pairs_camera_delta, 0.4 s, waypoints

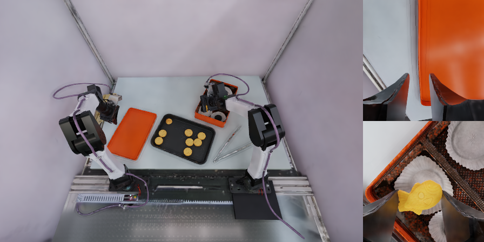R 155 -80 965, -32 -7 94, 92 -26 29, 55. L -402 4 906, 11 29 95, 95 24 -18, 27. Camera 857, -3 -51 -86

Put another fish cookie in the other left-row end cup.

R: position x=-1 y=+4 z=+12 rotation rx=+1.2 ry=-0.5 rz=-0.3 grip=-11 | L: position x=+0 y=+0 z=+0 rotation rx=-0.1 ry=+0.0 rz=+0.0 grip=-1
